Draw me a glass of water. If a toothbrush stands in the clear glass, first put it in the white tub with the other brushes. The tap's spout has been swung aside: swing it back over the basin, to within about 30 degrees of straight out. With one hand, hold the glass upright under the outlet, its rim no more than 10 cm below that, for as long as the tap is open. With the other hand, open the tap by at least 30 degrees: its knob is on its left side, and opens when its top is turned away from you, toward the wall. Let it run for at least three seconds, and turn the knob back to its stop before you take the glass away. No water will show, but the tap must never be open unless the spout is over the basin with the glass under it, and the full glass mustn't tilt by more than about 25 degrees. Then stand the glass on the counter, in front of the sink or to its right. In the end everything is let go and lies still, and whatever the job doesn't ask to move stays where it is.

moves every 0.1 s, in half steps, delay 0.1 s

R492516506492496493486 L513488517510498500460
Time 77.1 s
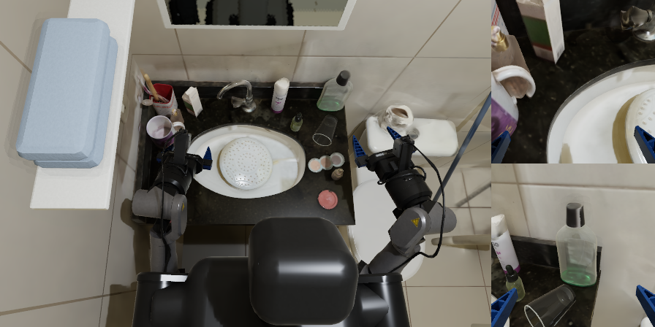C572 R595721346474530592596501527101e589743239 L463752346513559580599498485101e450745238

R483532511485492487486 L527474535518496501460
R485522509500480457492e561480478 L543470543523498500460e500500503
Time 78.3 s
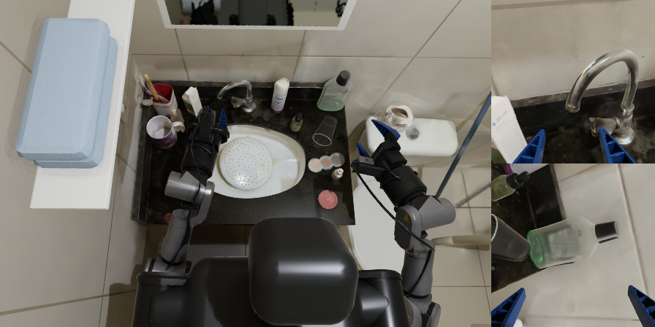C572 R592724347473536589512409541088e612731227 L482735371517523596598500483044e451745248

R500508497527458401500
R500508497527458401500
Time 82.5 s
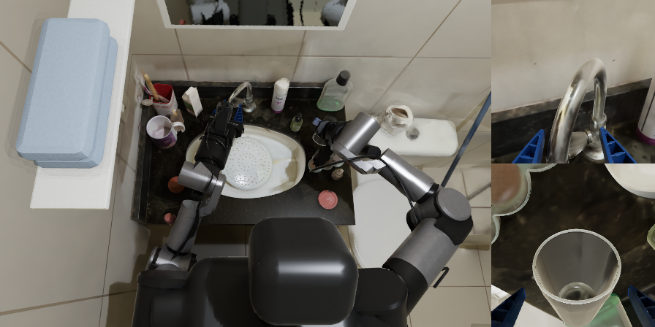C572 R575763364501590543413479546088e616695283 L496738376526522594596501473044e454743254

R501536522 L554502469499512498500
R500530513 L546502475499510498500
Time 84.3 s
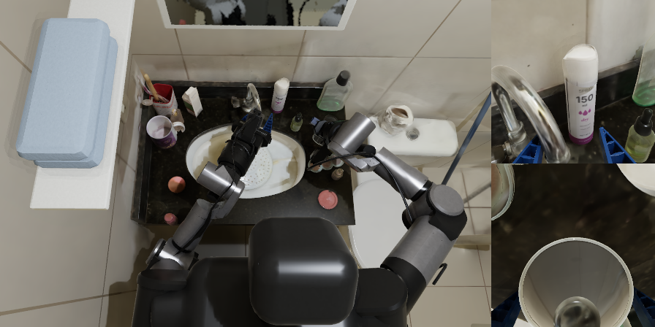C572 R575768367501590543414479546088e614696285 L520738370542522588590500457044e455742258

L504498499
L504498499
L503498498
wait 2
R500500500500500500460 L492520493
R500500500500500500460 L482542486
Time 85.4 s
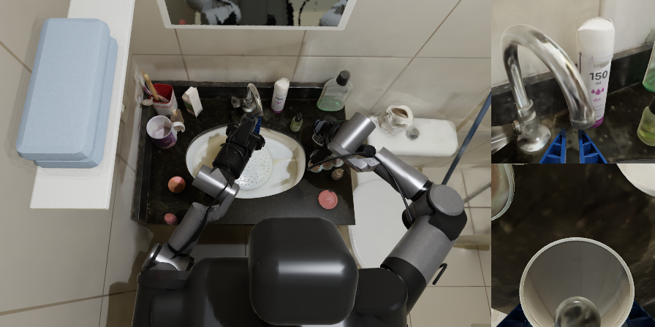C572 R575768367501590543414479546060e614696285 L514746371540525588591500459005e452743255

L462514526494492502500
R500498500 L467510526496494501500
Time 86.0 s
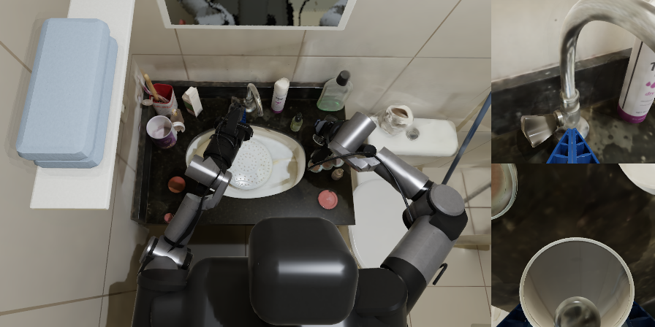C572 R575768367502590543414479546060e614695285 L504751379532532589594500466000e451741260

R498482501 L478508514497496502500
R497478502 L477506515
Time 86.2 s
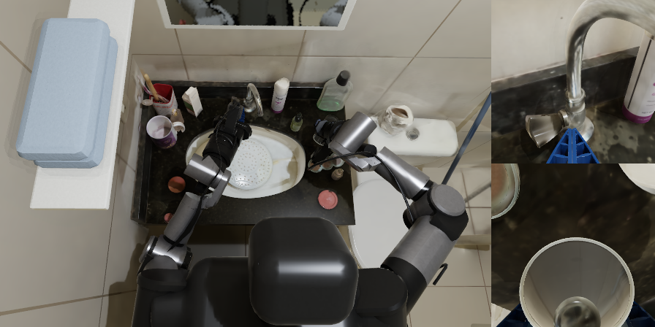C572 R575767366502590543414480546060e615695285 L502752380531533589595500467000e450741261

R497482502 L480506513497496500500
R497484502 L480506510
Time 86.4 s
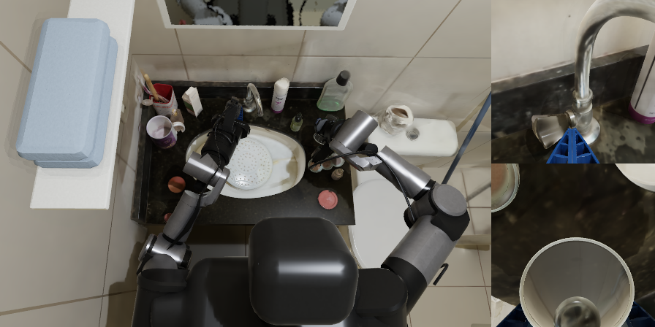C572 R575765366502590543414479546060e615694285 L501752381530534589595500468000e450740262

R498486501 L485504509498496501500
R498486501 L485504509
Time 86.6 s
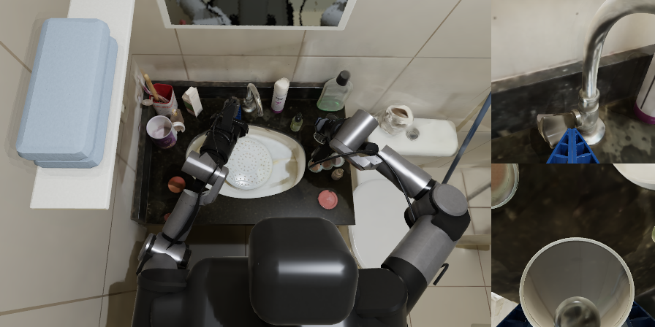C572 R575764366502590543414479546060e615693285 L499752382529534589595500469000e450740262

R498488501e502482503 L485504509498496501500
R497488502e502482503 L486504508
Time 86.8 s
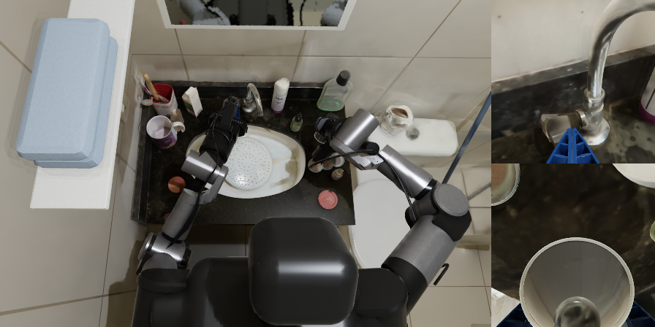C572 R575763366501590543414479547060e615693285 L498753382528535589595500470000e450740262

R500492503 L489502506e487494510
R498496501 L492502503e488494507
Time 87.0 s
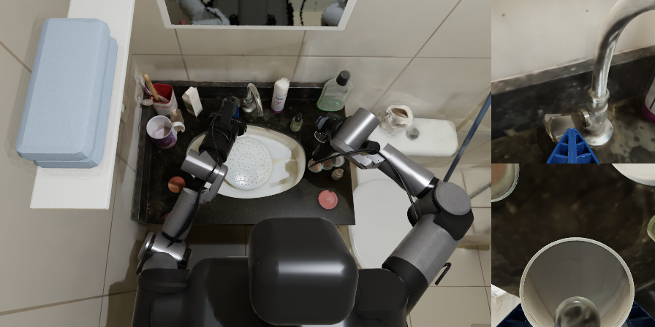C572 R575762367502590543414479546060e615691285 L498753383528535590596500471000e450739263

L494502502
L494502502
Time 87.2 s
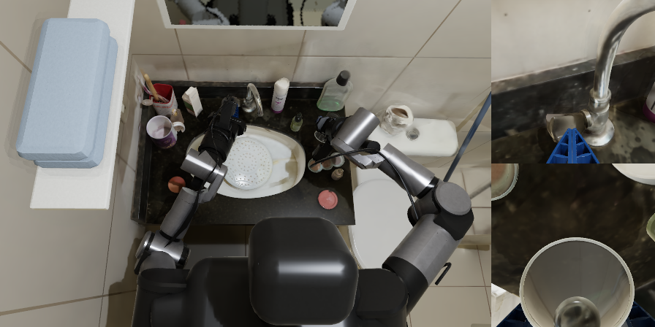C572 R575762367502590543414479546060e615691285 L497753383528535590596500471000e448739263

L494500502
L494500502
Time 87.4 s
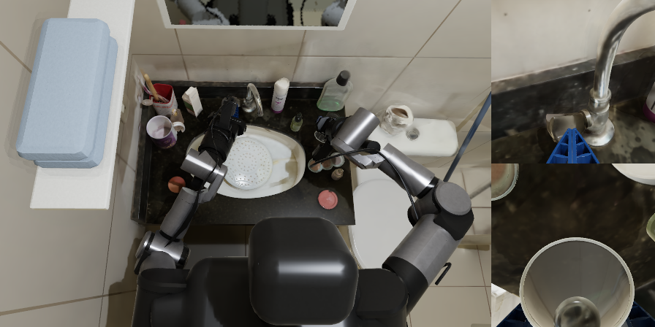C572 R575762367502590543414479546060e615691285 L497753383528535590596500471000e448739263

hold
hold
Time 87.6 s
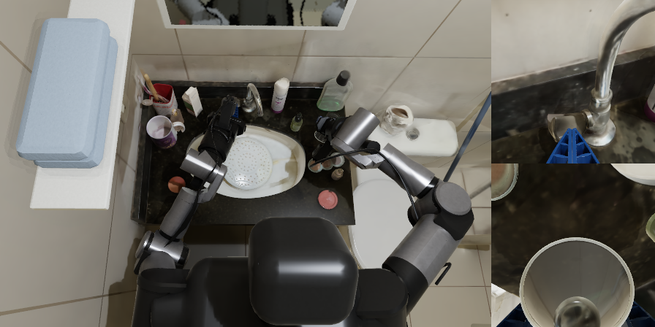C572 R575762367501590543414479546060e616691285 L497753383527535590596500471000e448739263

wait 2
R490494490499506511490
R480488480497510520490
R464490470498512524490
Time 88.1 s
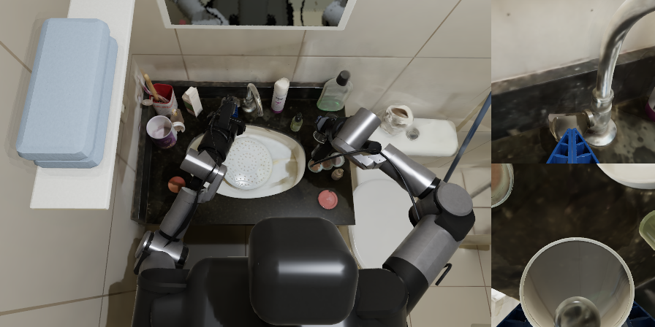C572 R573761365498590543416475548060e616691284 L497753383527535590596500471000e448739263

R450494461498512524490
R443496455498512524490
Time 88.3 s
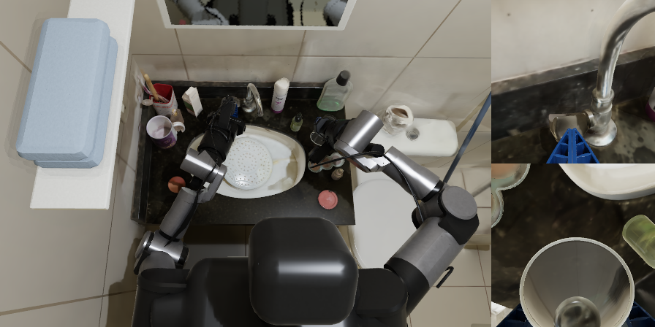C572 R571760363494590543420470551060e618690283 L497753383527535590596500471000e448739263

R440498461500510523490
R436500466501508522490
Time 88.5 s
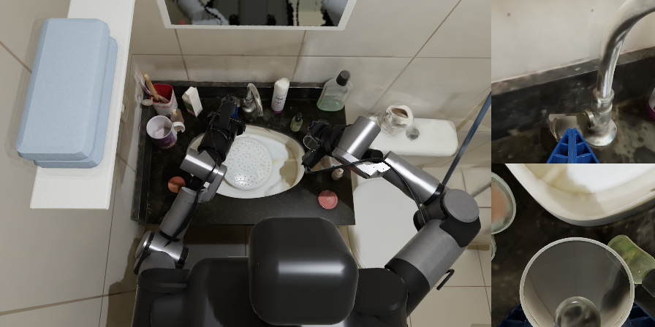C572 R563759358486589543426462556060e619692281 L497753383527535590596500471000e448739263

R432502467501508522490
R455502477501506514490
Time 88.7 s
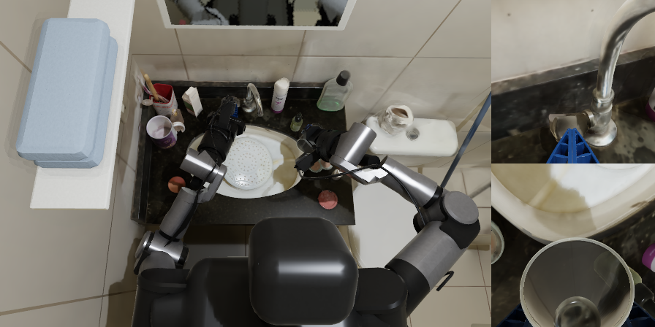C572 R558759356482588544430457557060e620693281 L497753383527535590596500471000e448739263

R451502485501506514490
R437502490503508520490
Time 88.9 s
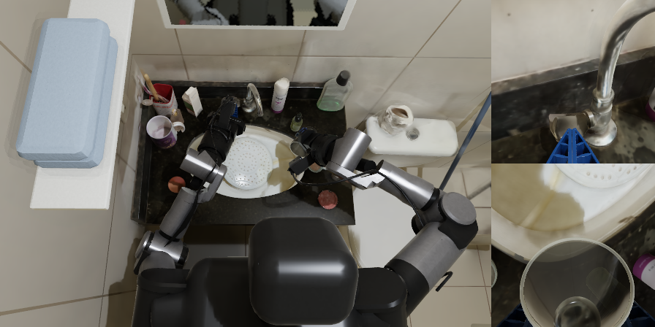C572 R552759353478586545435452559060e619695280 L497753383527535590596500471000e448739263

R419502487504508525490
R453504491501506514490
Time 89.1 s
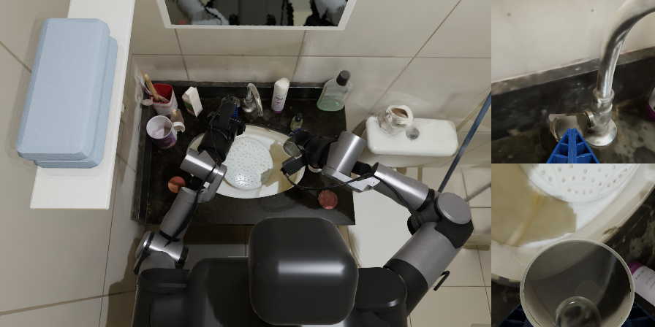C572 R545759352473584547441447560060e618698280 L497753383527535590596500471000e448739263

R481502495486540528490
R500500500471578548490e485550487
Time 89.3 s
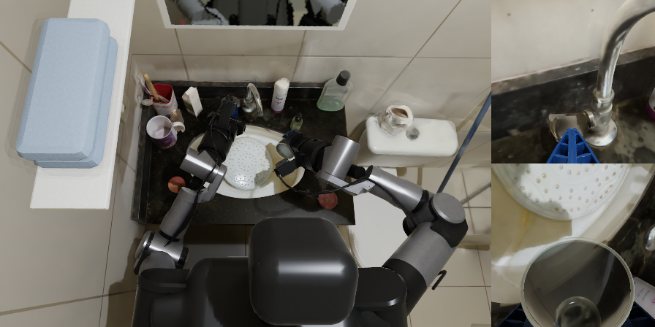C572 R541759352470582548450444565060e616701280 L497753383527535590596500471000e448739263

R498502497466590554490e478558484
R499504498466592554490
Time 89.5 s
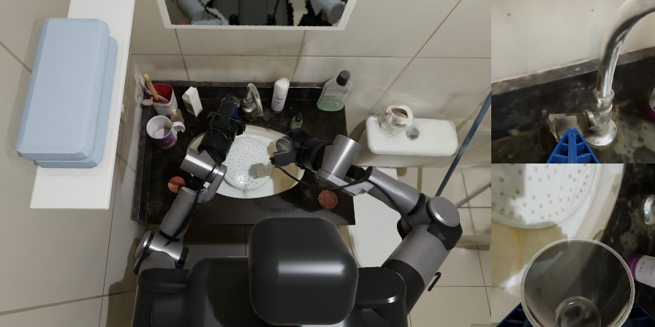C572 R541758352470582548483446582060e615705279 L497753383527535590596500471000e448739263

R497504500466590554490
R499504498466592554490
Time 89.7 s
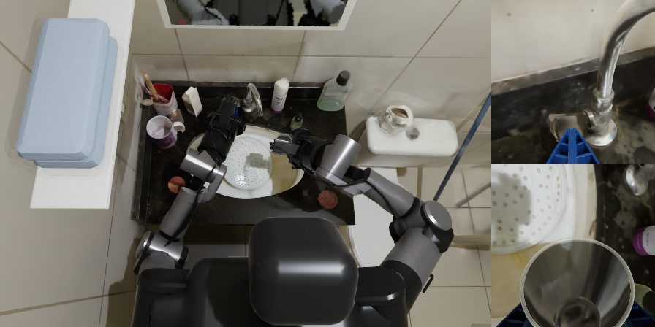C572 R541758351470582548522457587060e612710278 L497753383527535590596500471000e448739263

R469502506480556543490
R438502515499520531490e474526499
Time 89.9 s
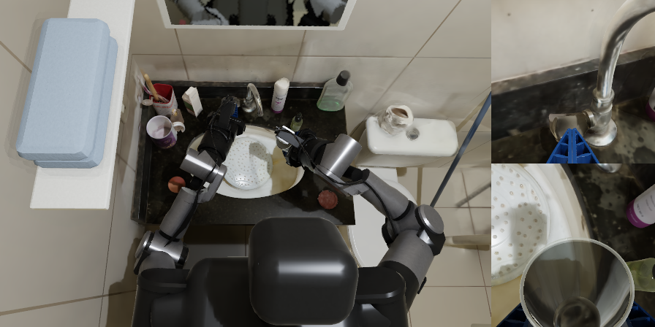C572 R540758352469582549553473580060e610714277 L497753383527535590596500471000e448739263

R435502514504508525490e477520500
R441504522505508524490
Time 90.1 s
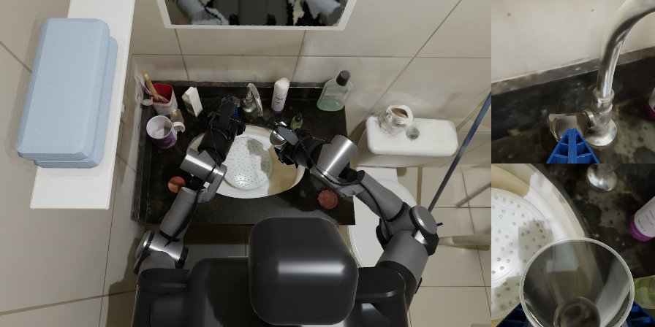C572 R534758354463578551560478577060e607717277 L497753383527535590596500471000e448739263

R440504533506510528490
R451506528504508525490
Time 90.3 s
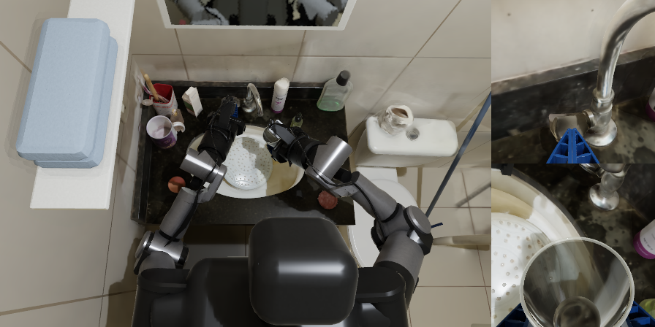C572 R528758357458572554564481574060e604720276 L497753383527535590596500471000e448739263

R464504528504508522490
R469502532504508522490
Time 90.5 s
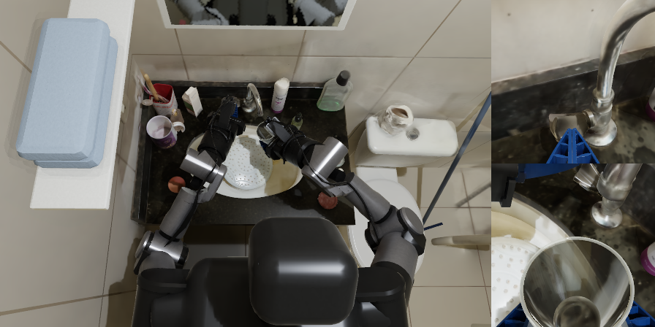C572 R523758360453568557567486573060e601722276 L497753383527535590596500471000e448739263

R472504529503506520490
R480504523502506516490
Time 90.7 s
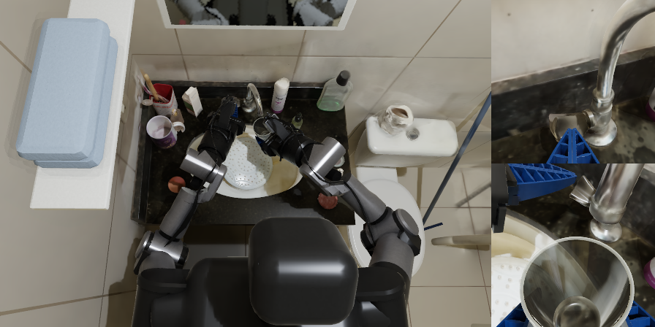C572 R520758363449563559570489571060e599724275 L497753383527535590596500471000e448739263

R485502519503506513490
R487502515503504513490
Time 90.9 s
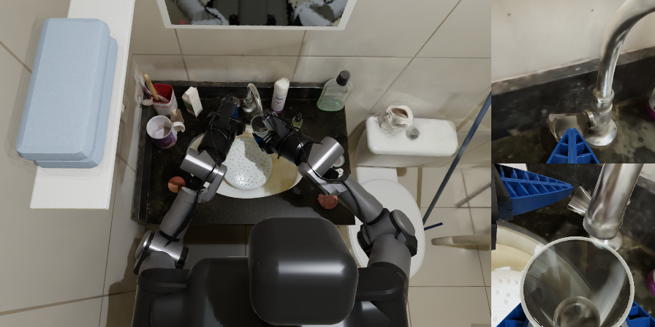C572 R518758365447559561572492569060e598725275 L497753383527535590596500471000e448739263

R490504513501504512490
R493504510500504510490
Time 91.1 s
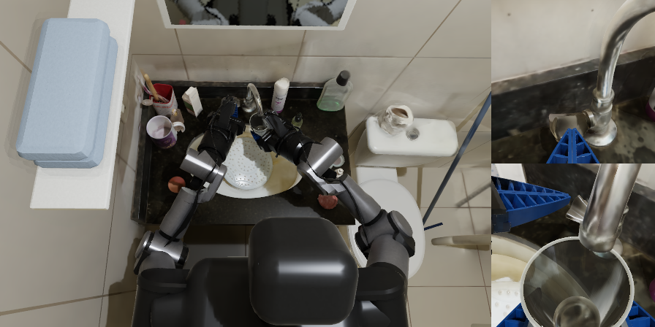C572 R516757367446557562572494569060e597726274 L497753383527535590596500471000e448739263

R492502509502502509490
R493502510502502509490
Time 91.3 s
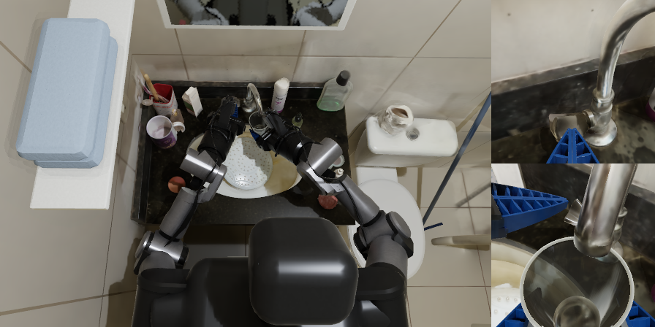C572 R515757368444554563573496568060e596727274 L497753383527535590596500471000e448739263

R493504508502504509490
R495504506502502509490
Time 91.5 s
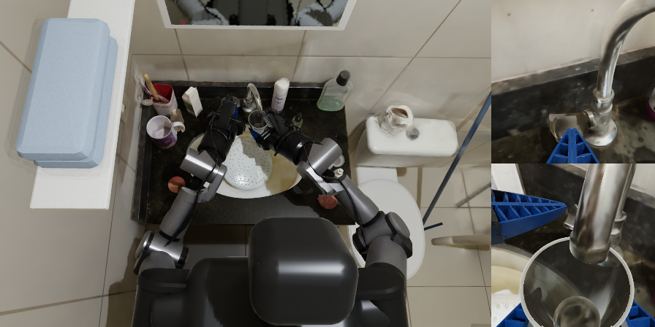C572 R515757369443552564574498567060e595728273 L497753383527535590596500471000e448739263

R497504502
R501504502
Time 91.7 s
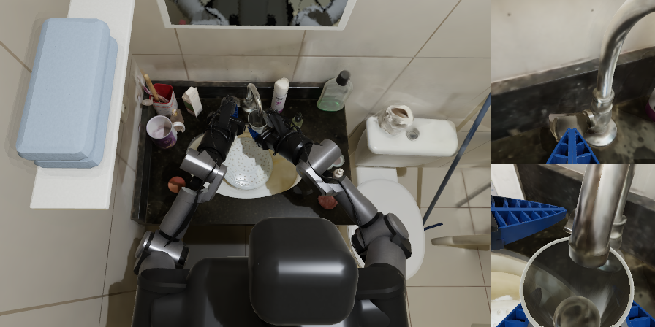C572 R514757370442550565574499567060e595728273 L497753383527535590596500471000e448739263

hold
hold
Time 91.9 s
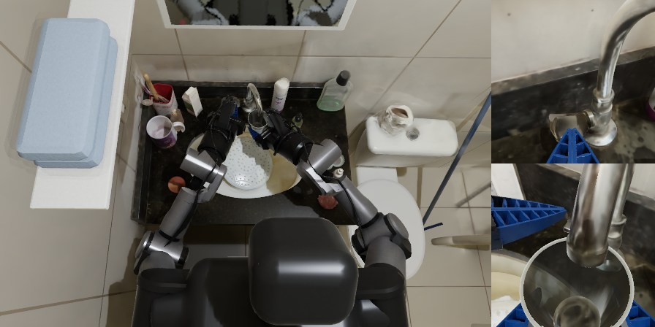C572 R514757370442549565574500567060e595728273 L497753383527535590596500471000e448739264

L499504521
L497508535
L496504534
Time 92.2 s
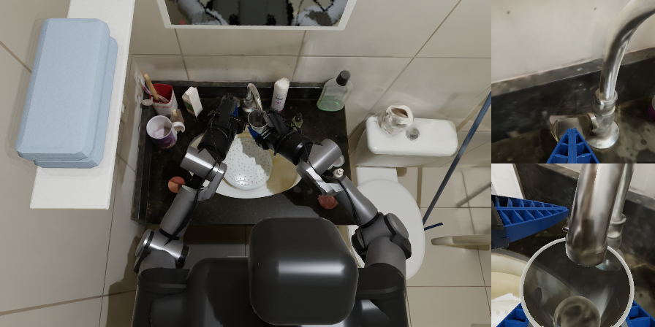C572 R514758370442549565574500567060e595728273 L496754386527535590596500471000e448738265

L496512518
L496518508
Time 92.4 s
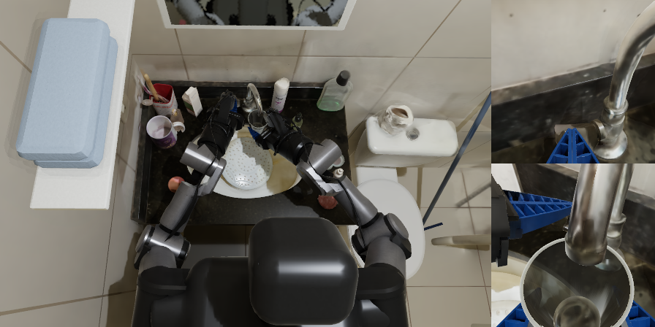C572 R514758370442550565574500567060e595728273 L496755389527535590596500471000e449737267

L498516501
L501514504
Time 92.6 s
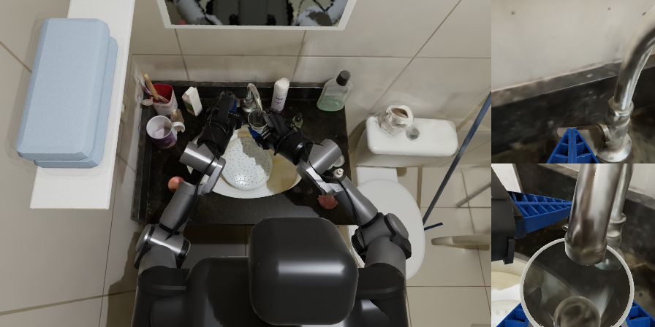C572 R514758370442550565574500567060e595728273 L496755390527534590596500471000e449737268

L499518508
L500518503
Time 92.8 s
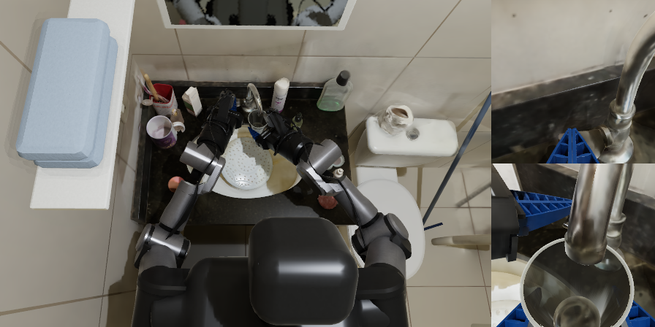C572 R514758370442550565574500567060e595728273 L496755391527533590596500471000e449737268

L500518503
L499520506
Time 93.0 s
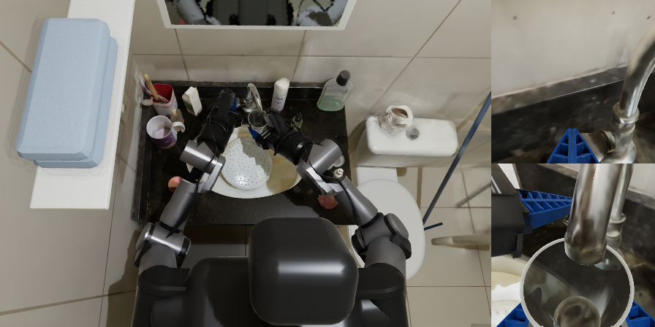C572 R514758370442550565574500567060e595728273 L495755392527533590596500471000e449736269

L500518503
L500516503
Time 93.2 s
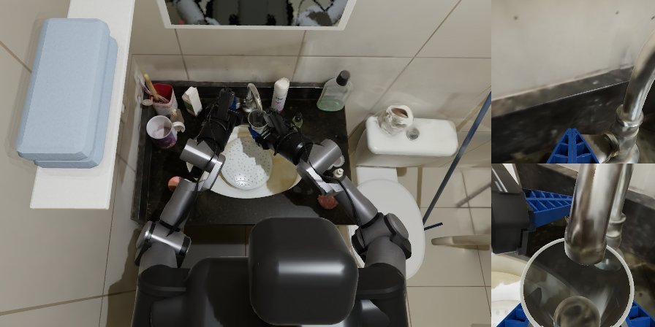C572 R514758370442550565574500567060e595728273 L495756393527533590596500471000e449736270

L499516506
L499514506
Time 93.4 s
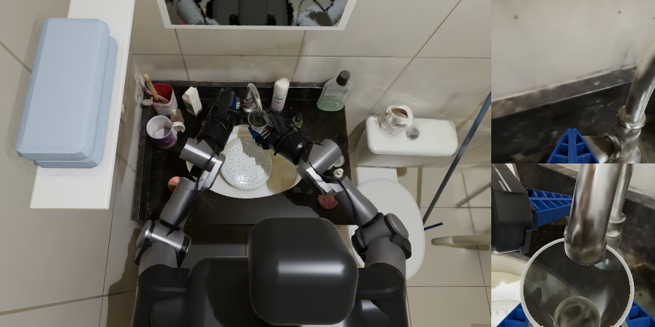C572 R514758370442550565574500567060e595728273 L495756394527534590596500471000e449735271

L498514501
L499514496
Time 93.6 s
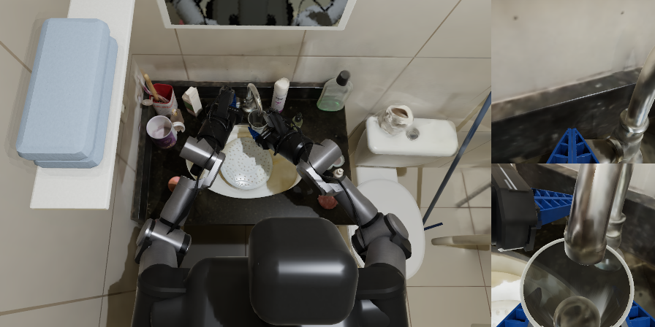C572 R514758370442550565574500567060e595728273 L495756394527534590596500471000e449735271

L499512496
L499512496
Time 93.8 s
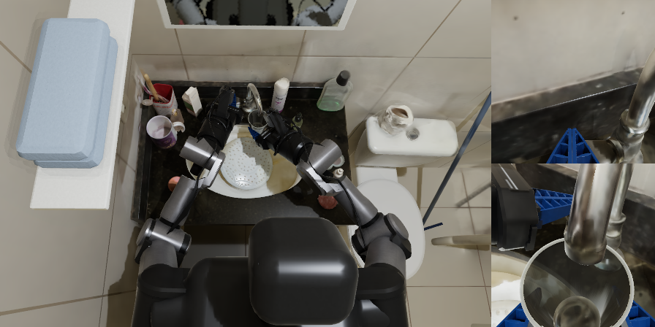C572 R514758370442550565574500567060e595728273 L495756394527534590596500471000e449735272

L499512496
L499512496
L499512496
L499512496
L499512496
L499512496
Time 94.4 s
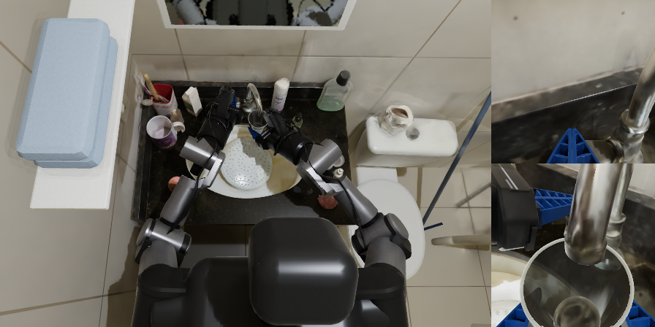C572 R514758370442550565574500567060e595728273 L495756394527534590596500471000e449735272

L499512496
L499512496
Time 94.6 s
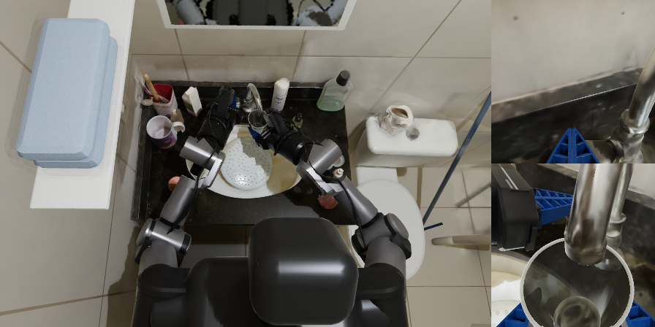C572 R514758370442550565574500567060e595728273 L495756394527534590596500471000e449735272

L499512496
L499512496
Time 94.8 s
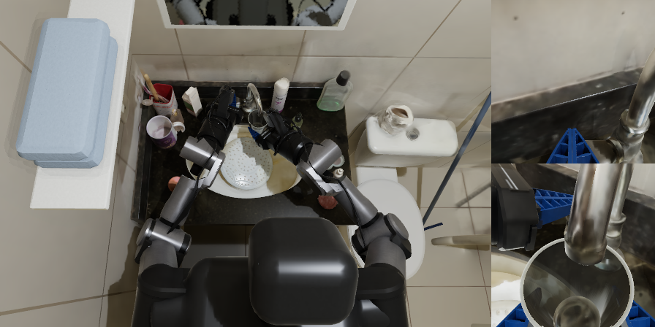C572 R514758370442550565574500567060e595728273 L495756394527534590596500471000e449735272

L499512496
L499512496
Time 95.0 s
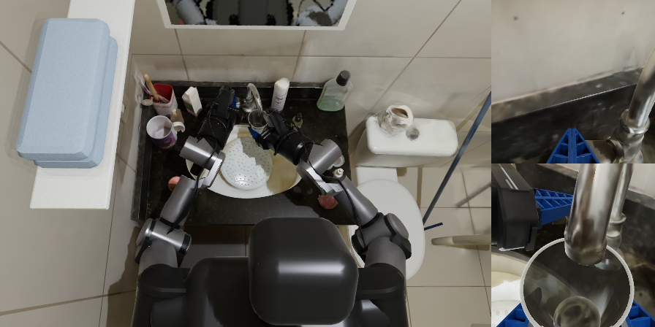C572 R514758370442550565574500567060e595728273 L495756394527534590596500471000e449735272

L499512496
L499512496
